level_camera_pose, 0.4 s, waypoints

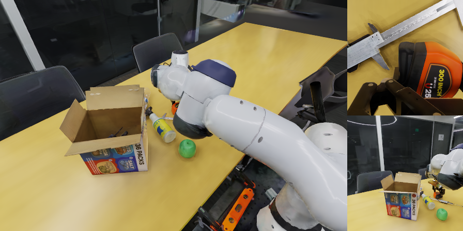R 32 756 881, 0 100 0, -77 0 64, 79. Camera 780, 0 67 74, 100 0 0
R508689470500600500423500564079

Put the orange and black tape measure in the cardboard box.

R507673467500600500423500563039
